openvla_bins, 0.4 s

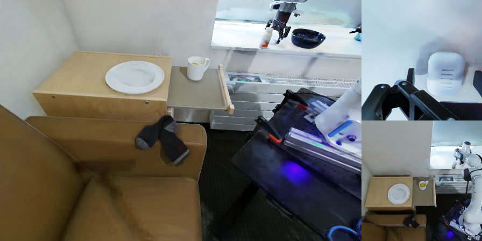R 569 -496 1094, -6 69 72, 52 64 -57, 76. Camera 468, 6 -69 -72

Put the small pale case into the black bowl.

128 129 129 128 128 127 107
